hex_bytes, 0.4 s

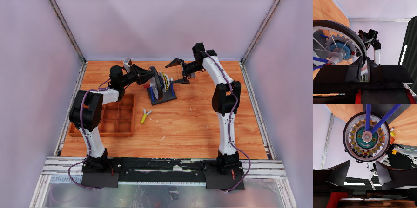R 63 738 626, -86 52 -1, 26 41 -87, 87. L -38 716 616, 85 0 53, 0 -100 0, 17. Camera 936, -2 86 51, 100 2 0

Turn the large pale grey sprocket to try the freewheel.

8008057FE80D7F6801002800800800800800800FFF
